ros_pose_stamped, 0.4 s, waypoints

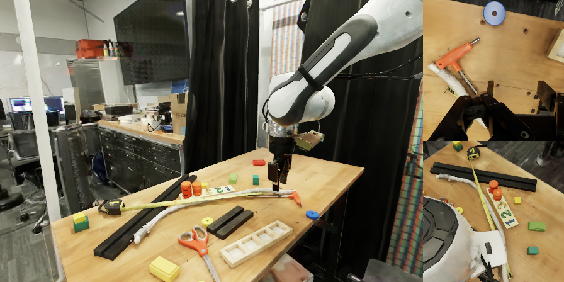R 450 -111 93, -1 0 -100, -15 99 0, 57. Camera 130 478 406, 71 -66 -24, -69 -73 -4
pose: {position: {x: 0.4498, y: -0.1108, z: 0.0934}, orientation: {x: 0.074, y: -0.997, z: 0.001, w: 0.005}}
gripper: {position: 0.0569}

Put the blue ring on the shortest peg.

pose: {position: {x: 0.3756, y: -0.1423, z: 0.0883}, orientation: {x: -0.044, y: -0.999, z: 0.001, w: 0.001}}
gripper: {position: 0.0560}
